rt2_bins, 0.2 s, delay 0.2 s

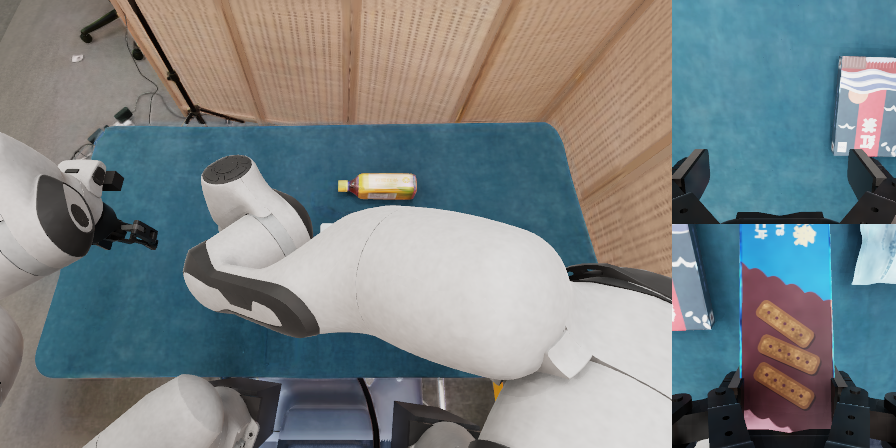R 290 176 148, -28 -2 -96, 7 -100 0, 45. L 317 444 222, 0 0 -100, 13 -99 0, 85. Camera 156 -5 867, 37 7 -93, 14 -99 -2

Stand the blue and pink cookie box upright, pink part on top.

0 136 130 136 128 155 118 241 128 128 128 128 128 128 0
